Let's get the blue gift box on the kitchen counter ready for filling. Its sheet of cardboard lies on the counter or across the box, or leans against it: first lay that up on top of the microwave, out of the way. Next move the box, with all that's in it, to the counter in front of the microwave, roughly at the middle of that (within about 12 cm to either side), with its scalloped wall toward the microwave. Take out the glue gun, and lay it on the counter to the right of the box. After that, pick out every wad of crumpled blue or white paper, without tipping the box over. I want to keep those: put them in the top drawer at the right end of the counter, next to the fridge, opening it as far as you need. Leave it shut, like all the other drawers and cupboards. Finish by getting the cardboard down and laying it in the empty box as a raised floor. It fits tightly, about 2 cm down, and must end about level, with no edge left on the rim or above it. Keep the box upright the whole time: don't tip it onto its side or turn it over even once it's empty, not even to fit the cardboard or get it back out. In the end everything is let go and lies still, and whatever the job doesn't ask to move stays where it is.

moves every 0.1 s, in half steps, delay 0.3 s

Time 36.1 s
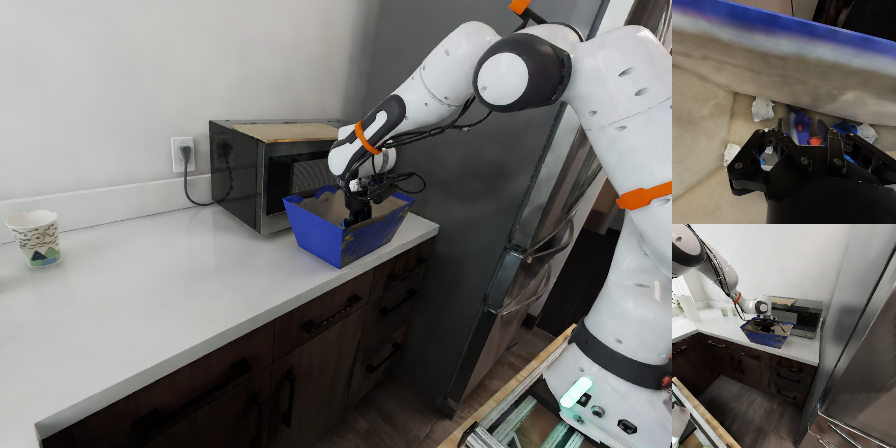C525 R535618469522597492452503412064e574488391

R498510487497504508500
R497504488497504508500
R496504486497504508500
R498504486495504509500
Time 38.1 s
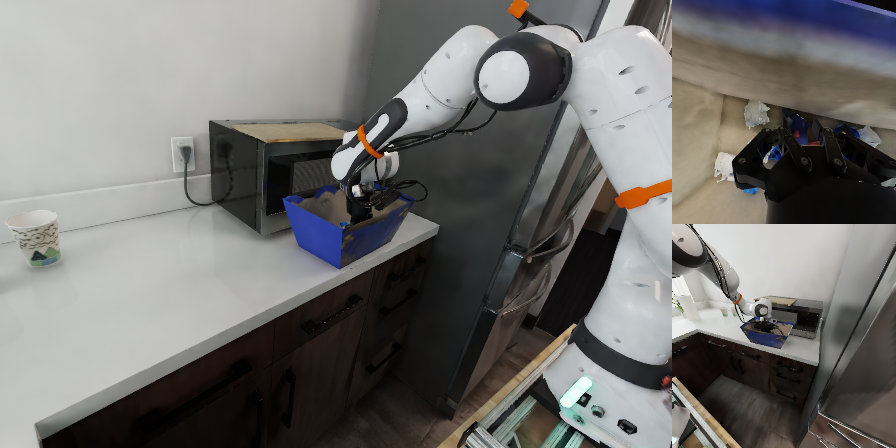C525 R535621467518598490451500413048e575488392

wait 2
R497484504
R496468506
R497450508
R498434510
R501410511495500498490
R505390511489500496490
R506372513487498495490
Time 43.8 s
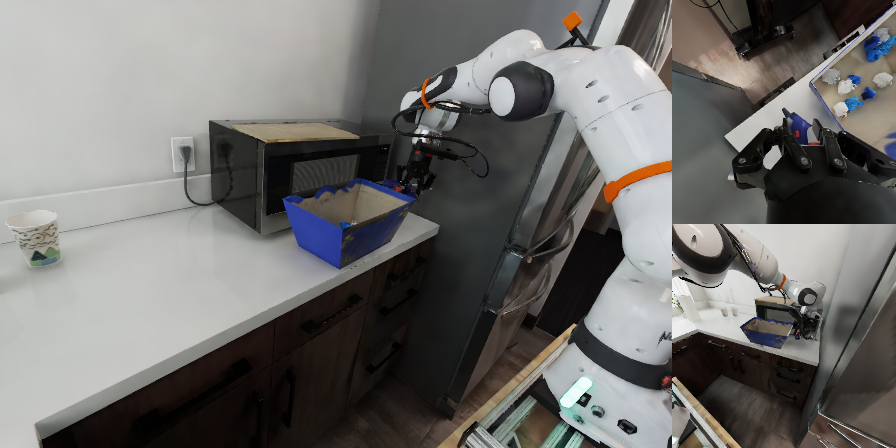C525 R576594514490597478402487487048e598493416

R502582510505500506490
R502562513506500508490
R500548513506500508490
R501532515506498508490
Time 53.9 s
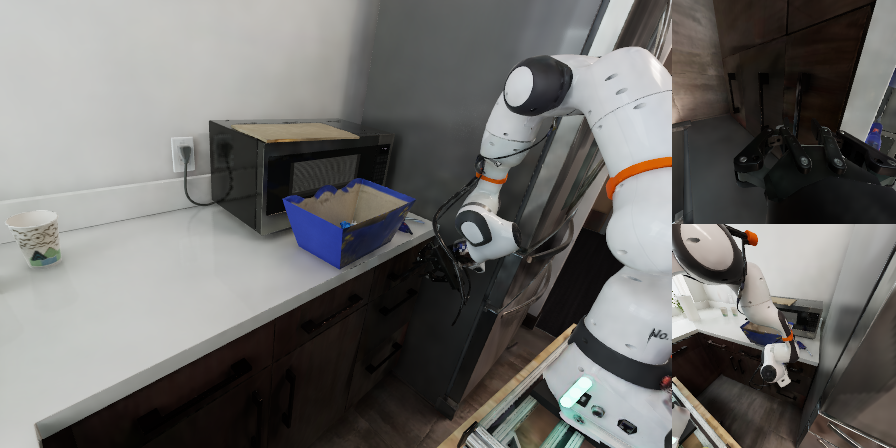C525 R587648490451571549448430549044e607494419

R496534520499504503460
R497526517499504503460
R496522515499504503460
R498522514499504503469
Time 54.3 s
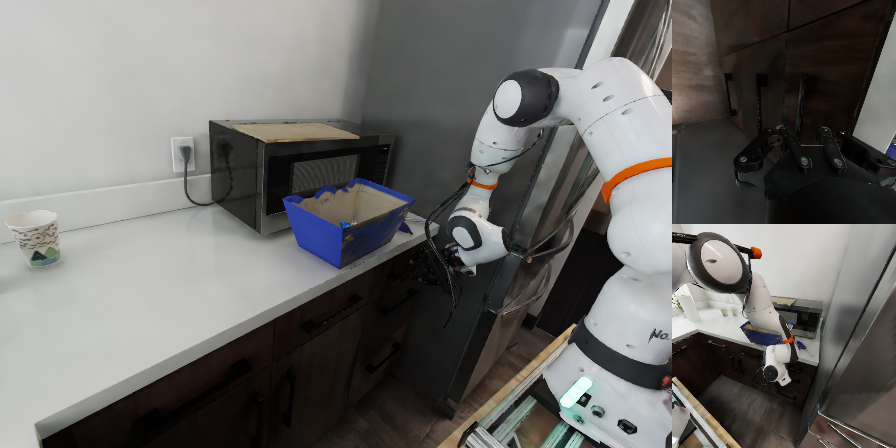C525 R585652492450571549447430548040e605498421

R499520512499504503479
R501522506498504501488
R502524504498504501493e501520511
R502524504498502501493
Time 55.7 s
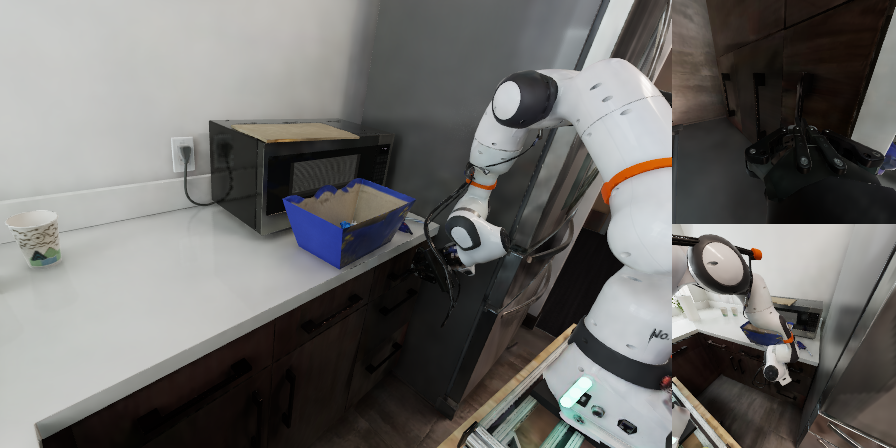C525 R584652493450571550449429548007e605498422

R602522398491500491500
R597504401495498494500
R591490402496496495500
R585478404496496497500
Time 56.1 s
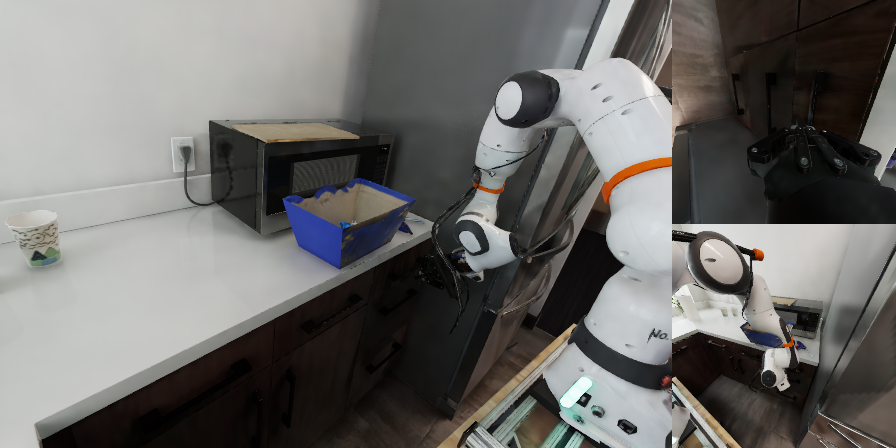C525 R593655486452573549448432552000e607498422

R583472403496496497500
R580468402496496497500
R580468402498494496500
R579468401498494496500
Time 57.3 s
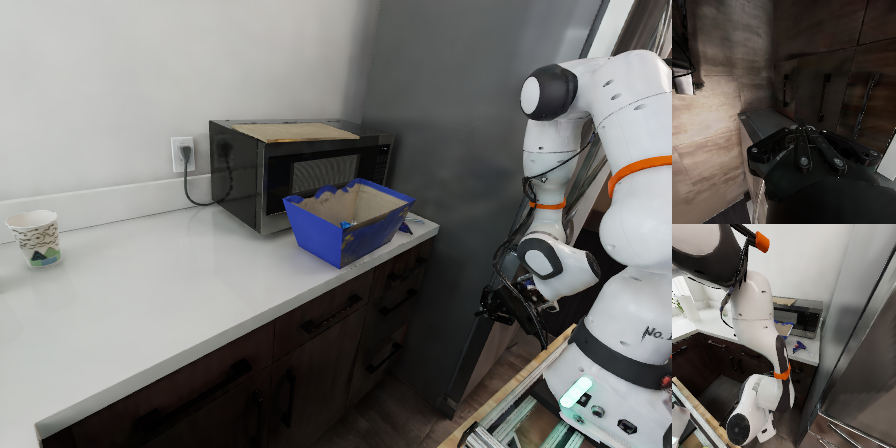C525 R632657449462584540441445560000e620492421

R492480493504496505500
R495482494
R500486496
R502490499
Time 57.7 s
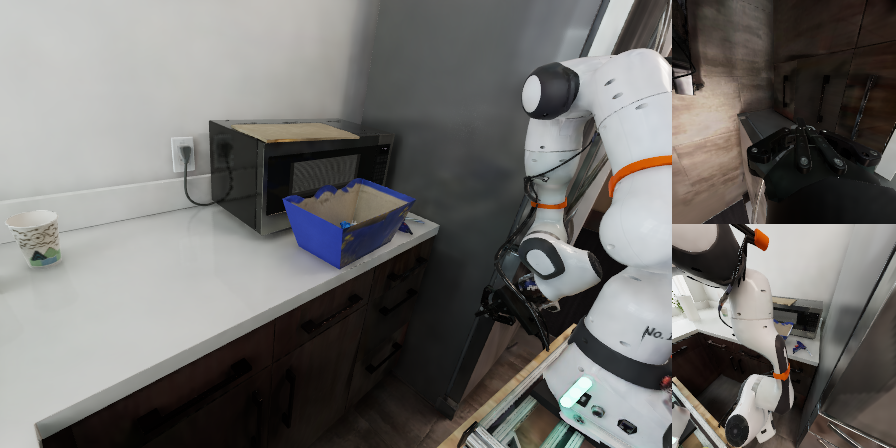C525 R631656449461583540441445559000e620491421

R503496501
hold
hold
R498504501
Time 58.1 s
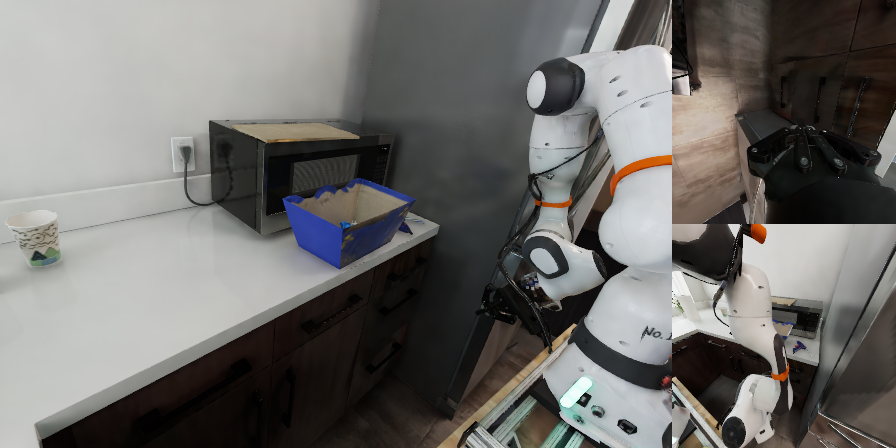C525 R630654448460582541441443557000e621489420

R497506499
R497506499
R498506501
R499506498
R498506501
R498506501
R500506500
R500506500
R500506500
R498504501
R498504501
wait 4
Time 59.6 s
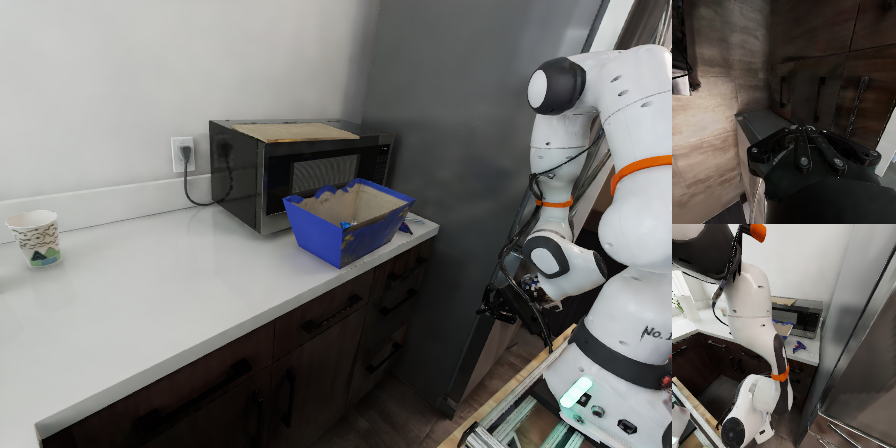C525 R630654448460582541441443557000e622489420

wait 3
R483498519504500503533
R463498538505500506533
R430496571510500511530
R405496594514502516521
R389496608515502517511
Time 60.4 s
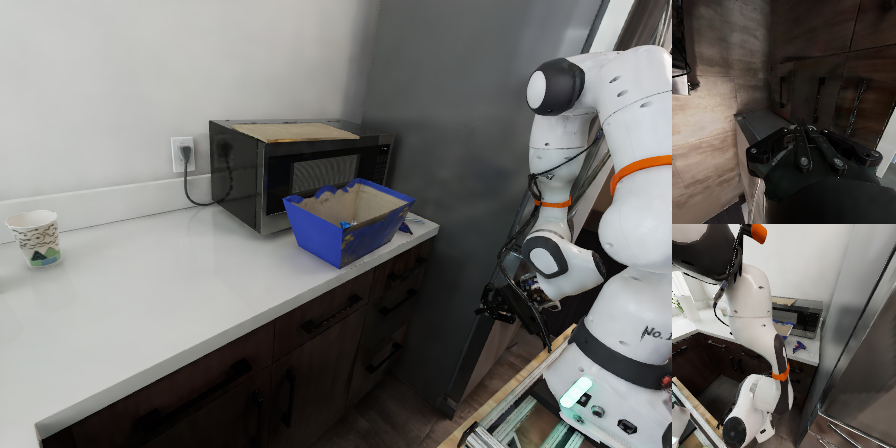C525 R629654450459581541441442556008e621489420

R387498611516502519500
R388500613514502520500
R392502613514504520500
R397502613515504517500
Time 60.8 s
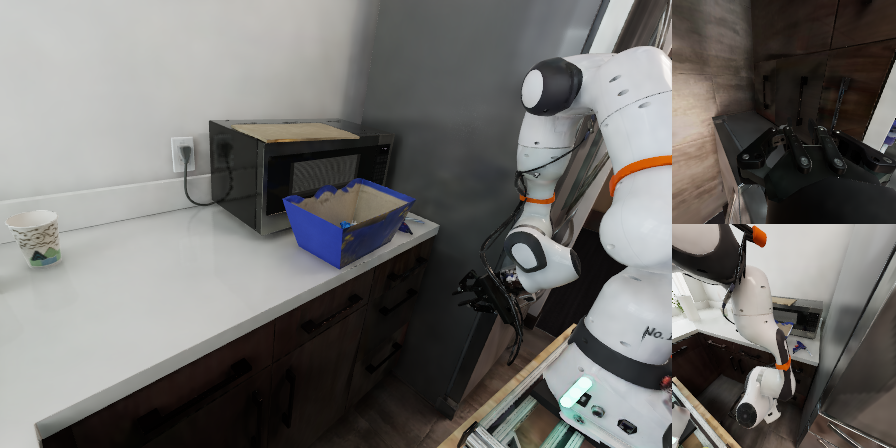C525 R615652463453575547445434551033e618491420

R400502612515504517500
R420504593511504515500
R438504576509504514500
R468506549504504509500
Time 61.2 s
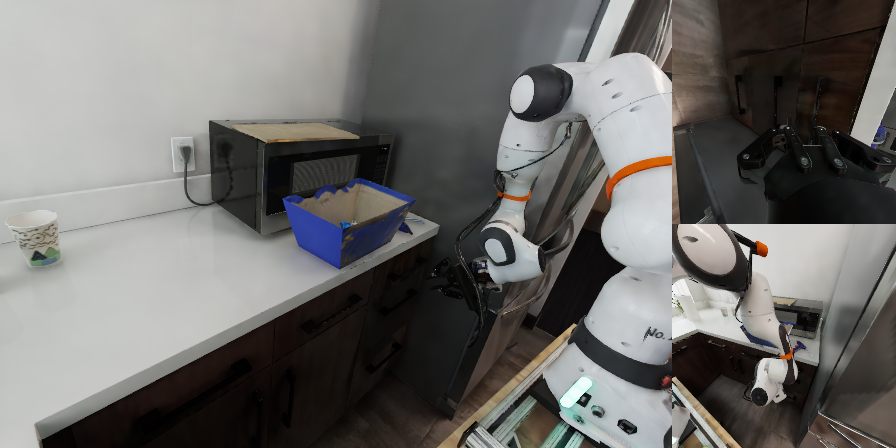C525 R597651480446566553452425544033e614495422

R490504529503504505500
R503502516
R505498511
R505496511
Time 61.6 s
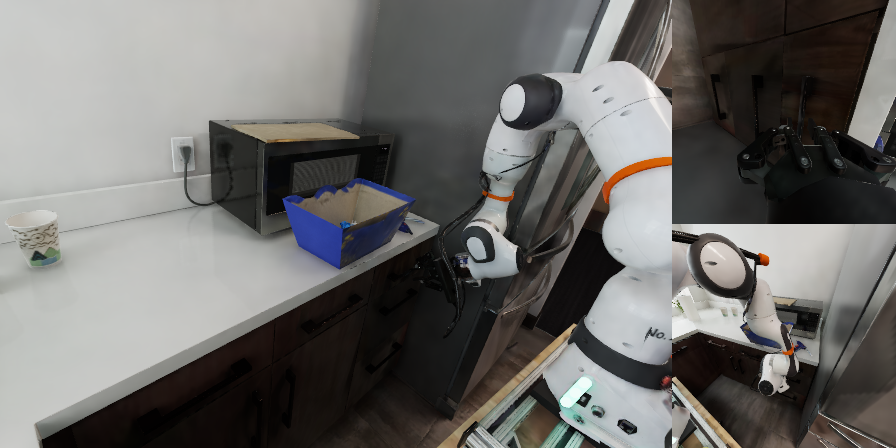C525 R587651489442560555456420541033e611499424

R505496511
R506496508
R504498505
R505500502
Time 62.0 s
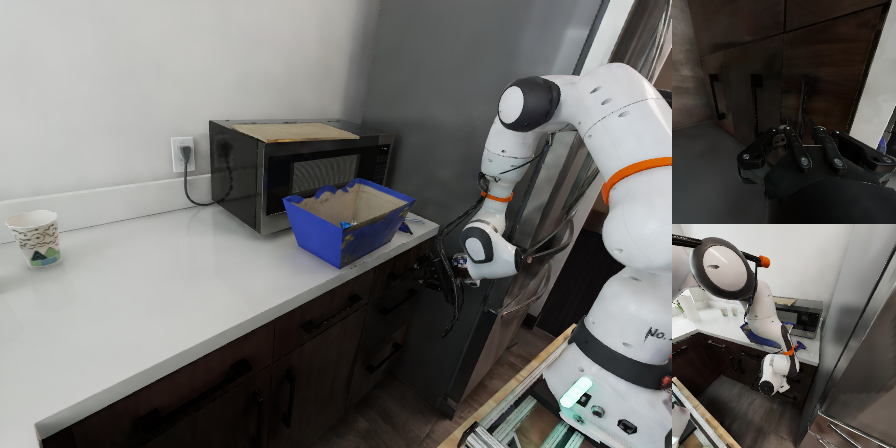C525 R586652491442560556456420541033e611500424

R505500502
R504500500
hold
hold
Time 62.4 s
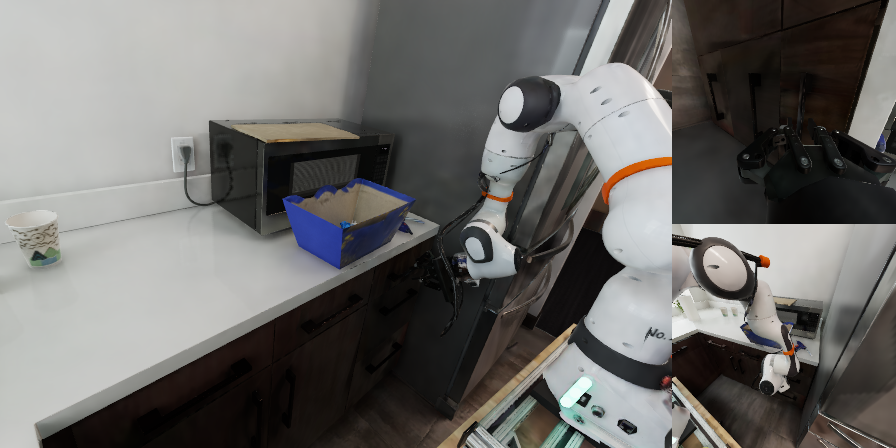C525 R587652491443559557457419541033e611500424

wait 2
R489508510
R478518519
R469526528
R461534530
R468530522
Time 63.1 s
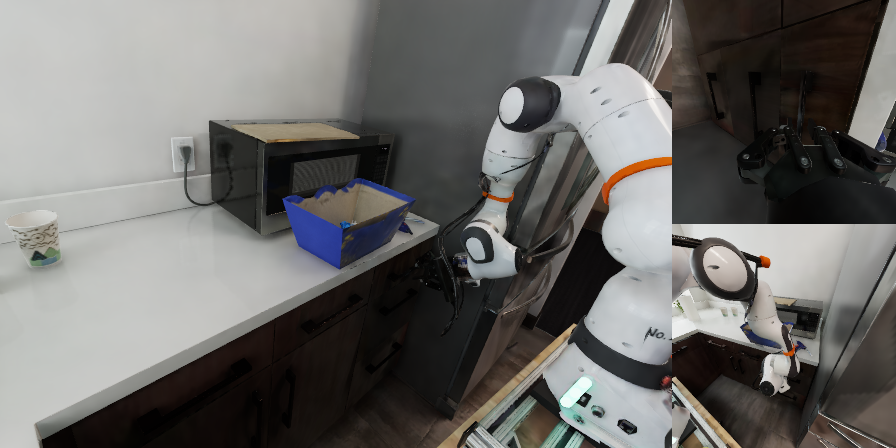C525 R587652492443559557458419541033e611502425

R479524512
R489516505
R495510503
R496506500496500495467
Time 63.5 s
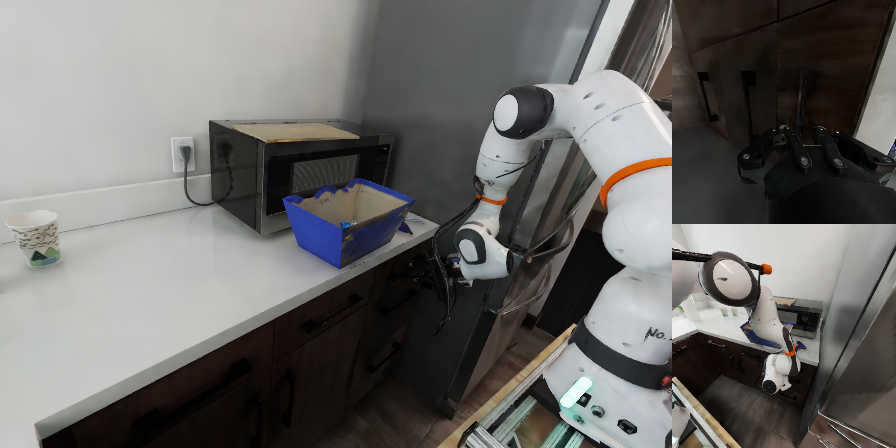C525 R583654496441557557459418540033e610505426

R496504500496500497467
R495504498498500496471
R499504494498500496480
R502508490498500496485
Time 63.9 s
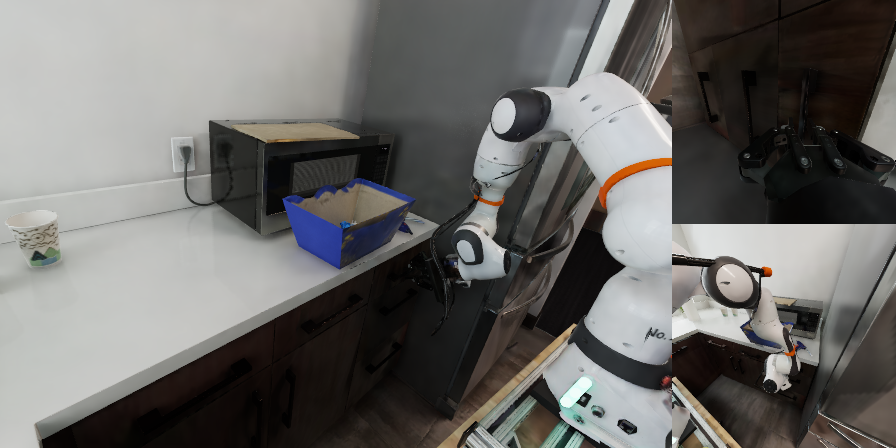C525 R582655496442558557458418540025e609506426

R502508490499500498485
R502508490499500498485
R502508490
R502508490
R502508490
R502508490
R502508490
R502508490
R502508490
R502508490
R502508490
R502508490
R502508490
R502508490
R511506481
R520506473
R529506464
R539506455
R557506438496500495490
R571506422495500494490
R592506401490500489490
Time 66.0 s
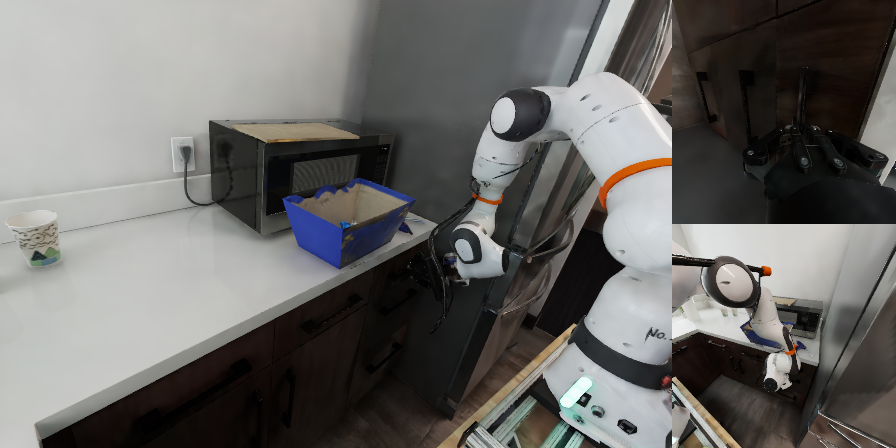C525 R582655497442558557458419540015e609505426

R608506387487498486490
R620506375486498484490
R624506370486496484490
R626504369485496483490
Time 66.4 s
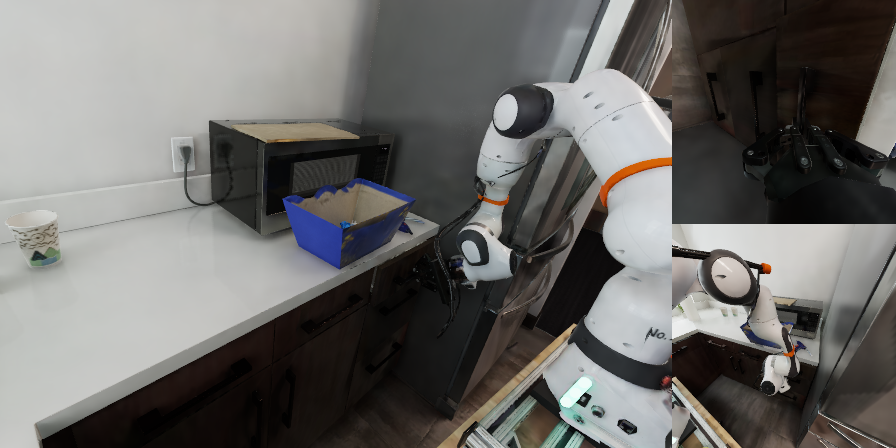C525 R589655490444561556457421543015e610503425

R624504370485496483490
R622502374485498483490
R620502375485498483490
R619502377485498483490
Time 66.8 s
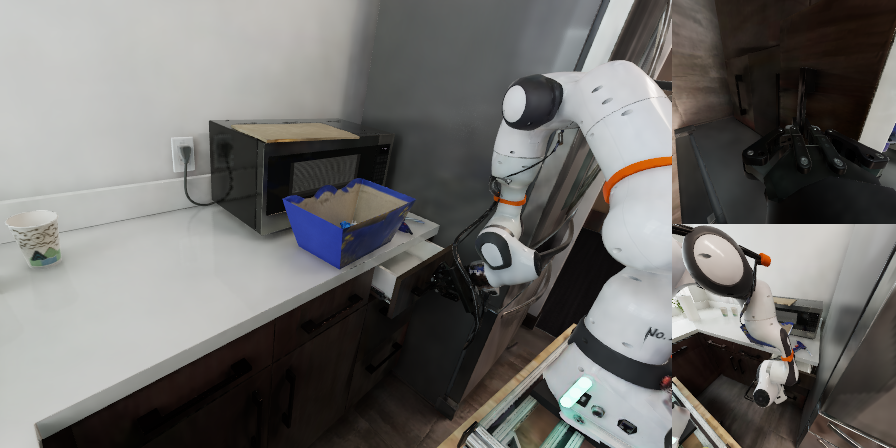C525 R601655478448568552452426548016e613498424

R619500377485496483490
R605500390488496484490
R591498404489498485490
R564498430493498490490
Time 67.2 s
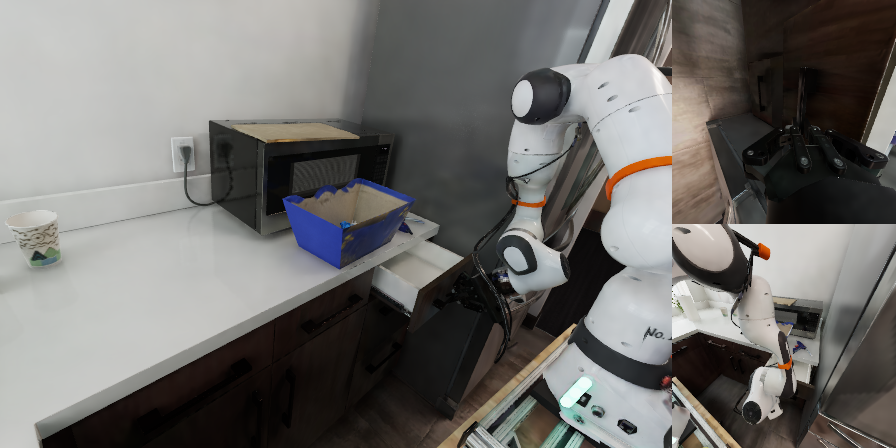C525 R617656463453575546447434554016e617494422

R541498452497496493490
R525498468498496496490
R517498476
R516496477
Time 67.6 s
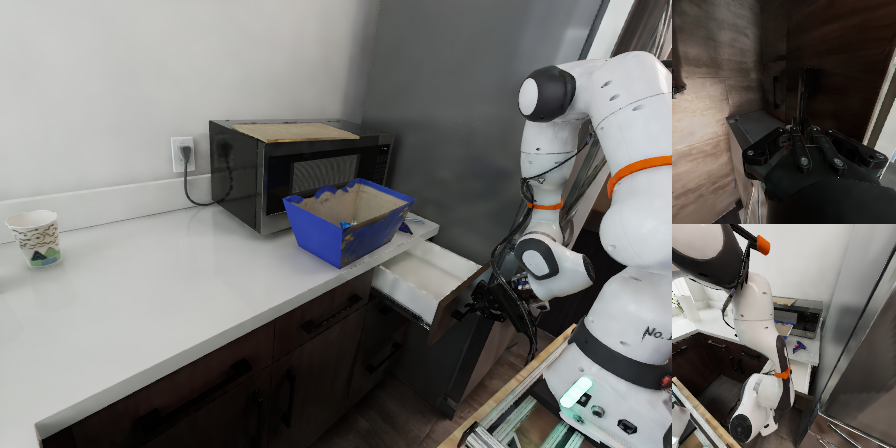C525 R626656454457579543445439557015e619493422

R516496477
R516496477
R516496477
R516496477498496496514
R516496477498496496513
R516496477498496496513
R509494482502496499505
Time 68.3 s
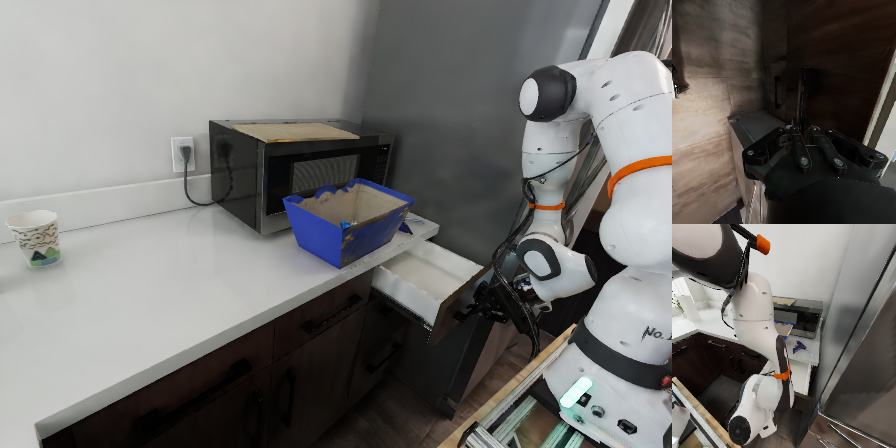C525 R626656453457579543445439557015e619493422

R505492487
R505492487
R503492488
R498492492
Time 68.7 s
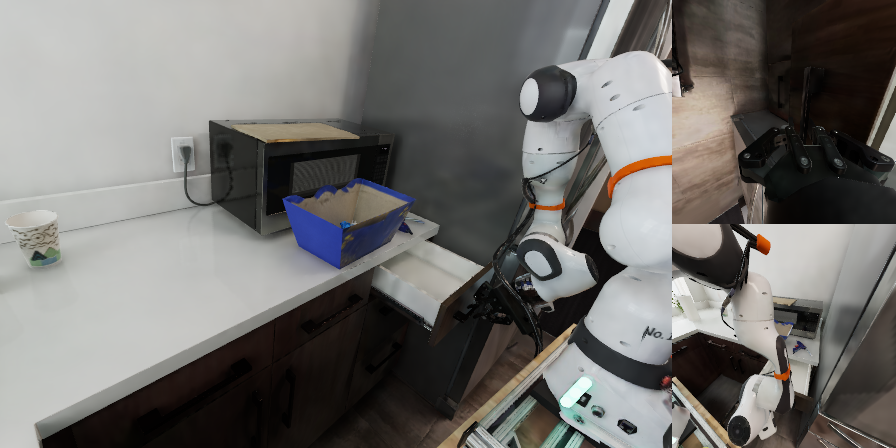C525 R628657452458581542443441557029e620492422

R494492496
R491494500
R491496504
R504474494
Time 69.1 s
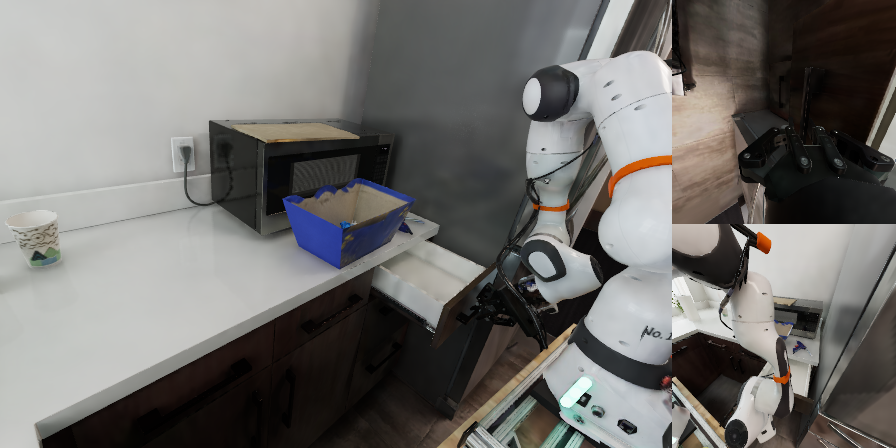C525 R630656450458581542442441556029e621492422

R519450484
R534412473
R546382467
R518364496510484498531
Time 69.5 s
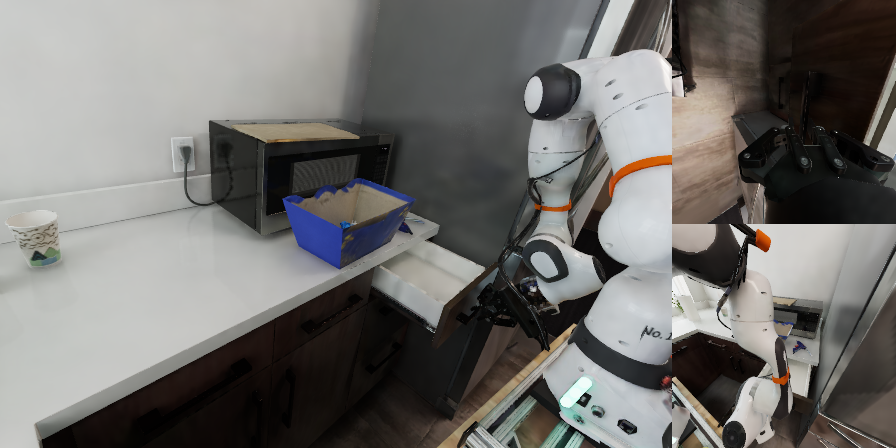C525 R629655448457580541442441556029e623489419

R484358527518466491531
R445354566525448488527
R421356586530436484518
R407358593531432481509
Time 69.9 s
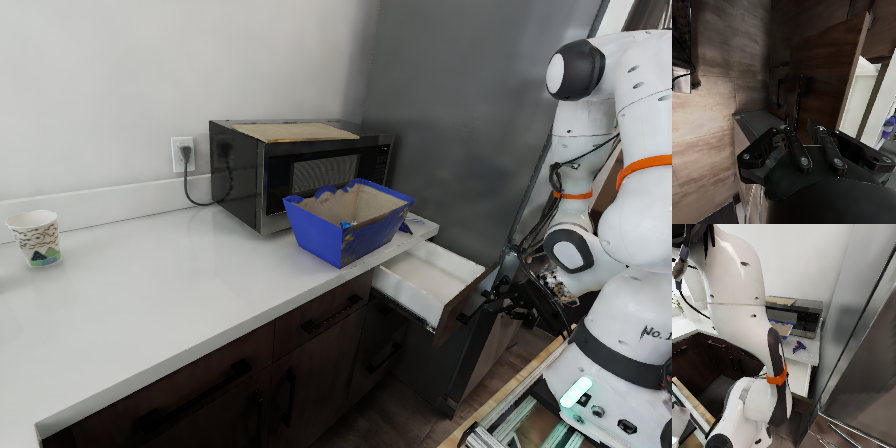C525 R634639444454579540437439548041e626477410

R406362596532430478500
R408364599532430478500
R412366604532430478500
R411368606532434478500
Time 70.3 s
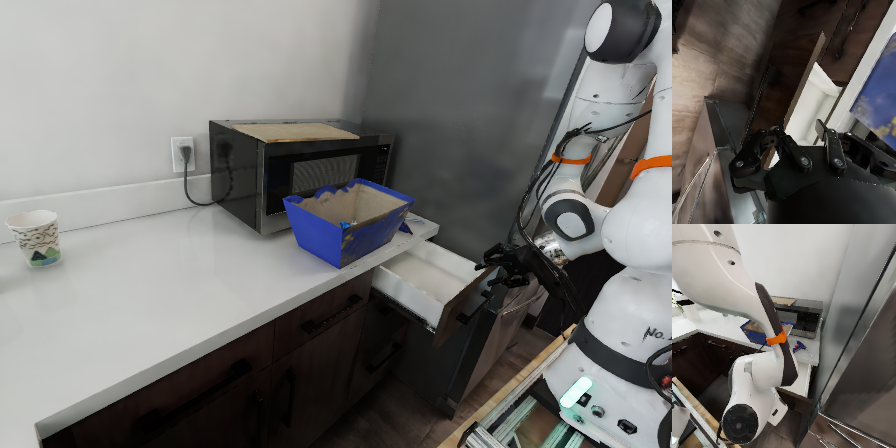C525 R623621454446576535424438518059e626466396

R410372609531434481500
R407380606531436481500
R402386602529434482500
R395400592527434483500
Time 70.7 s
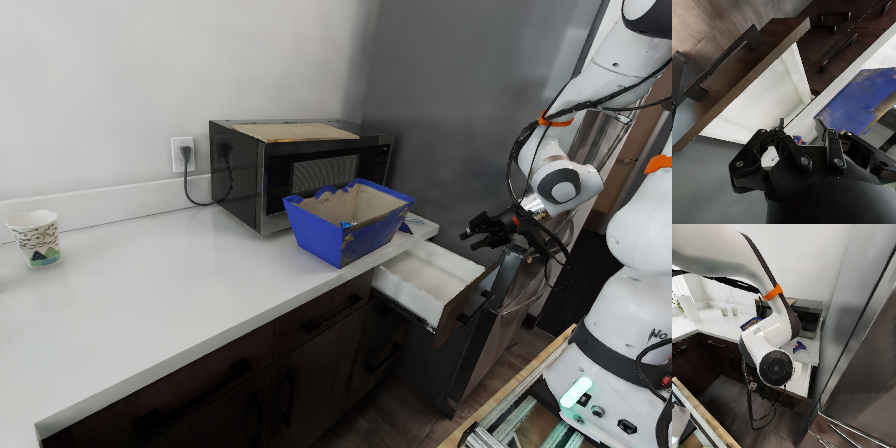C525 R610602466440576526420445475059e626459383

R390408585528432484500
R387424575526432485500
R385434570528430484500
R381452563525426479500
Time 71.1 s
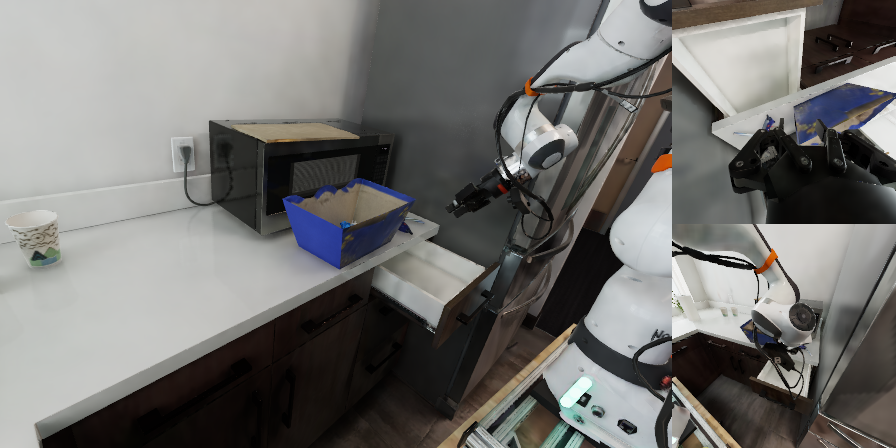C525 R595583480440579515434462435059e626457379

R379468557525424473500
R371486550521420466500
R364498545519418460500
R359514534520418457500
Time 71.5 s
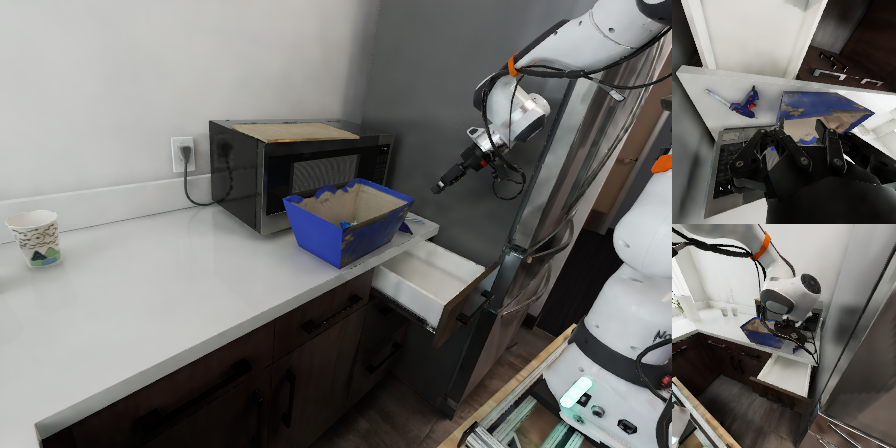C525 R583573485443582507456477413059e623457379

R355524526519418456500
R352540515519418456500
R350548507519418456500
R352556501517420457500
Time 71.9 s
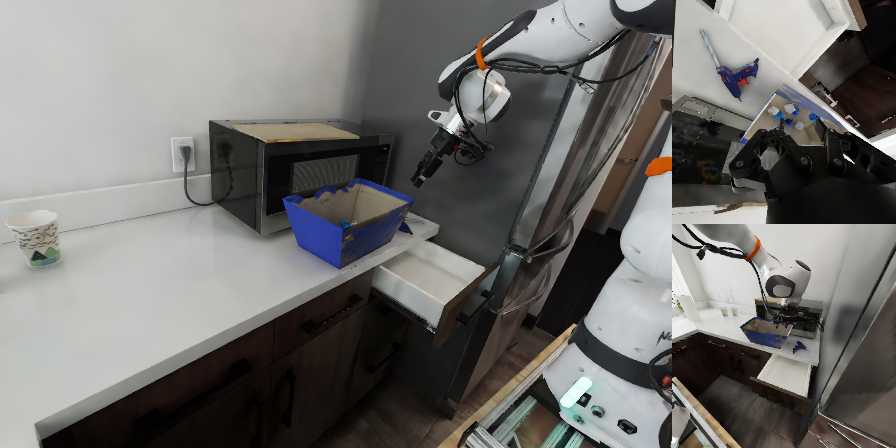C525 R566570487461592497494494400059e616460384

R355558498518422458500
R377550503513438467500
R399540506510452473500
R433526512506472484500
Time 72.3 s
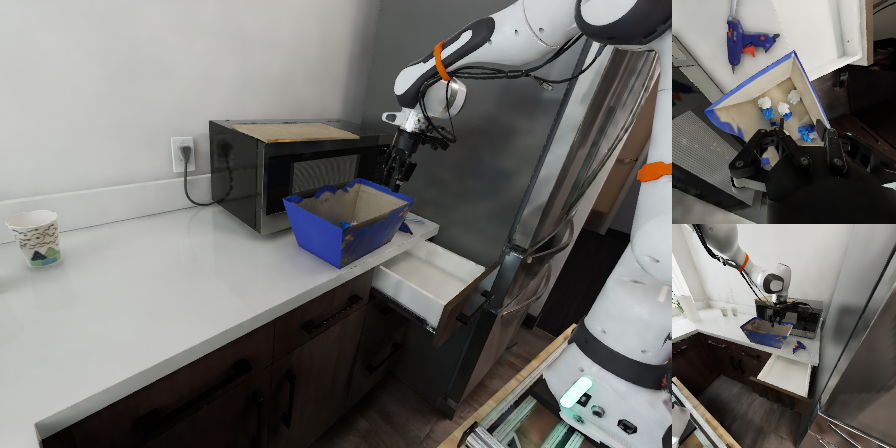C525 R548576485486599495535501406059e605465388

R454514515503486492500
R467506514500494496500
R469502510
R469502510
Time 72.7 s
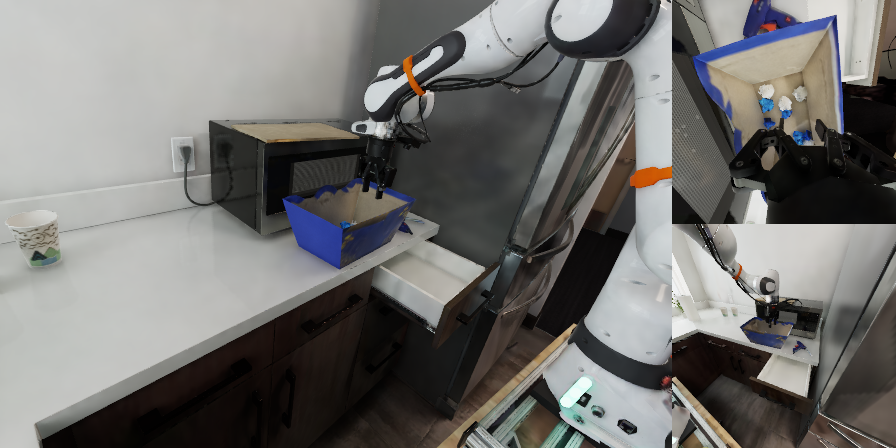C525 R537582483500600499556500417059e596470390

R469504508
R470504507
R474502506
R482500504
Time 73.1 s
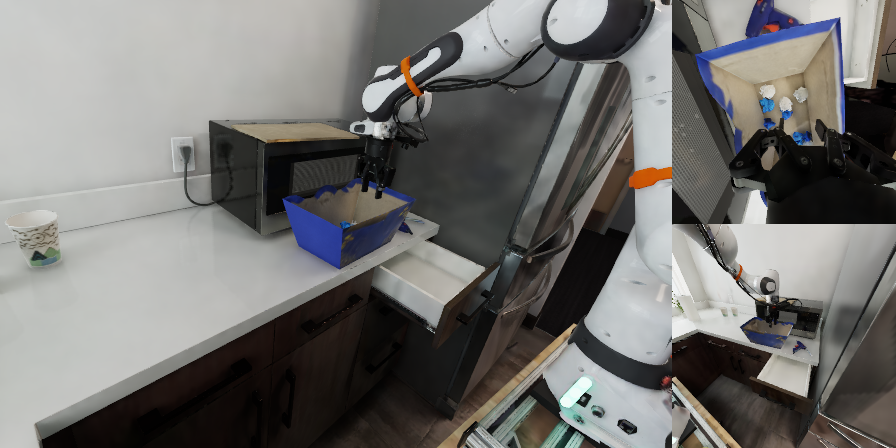C525 R536582484501600499558499418059e595471391

R490496502
R498496501
R502496499
R501498497
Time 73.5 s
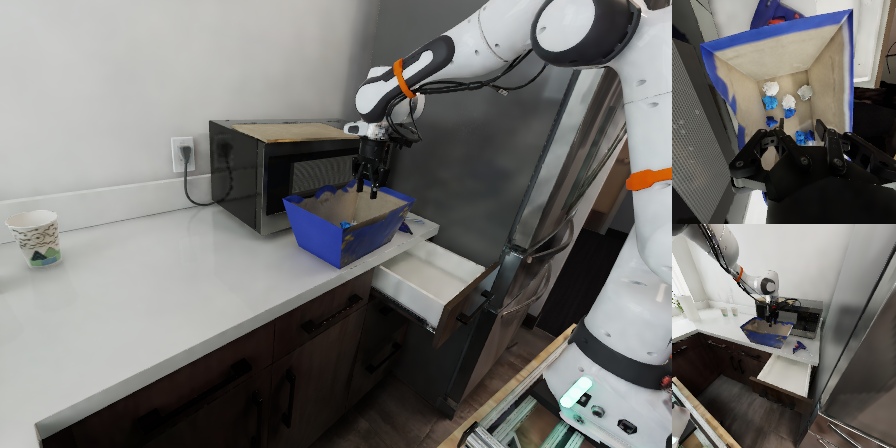C525 R533583485502600500559498419059e593473392

R500498496
R499498494
R500498496
R500498496
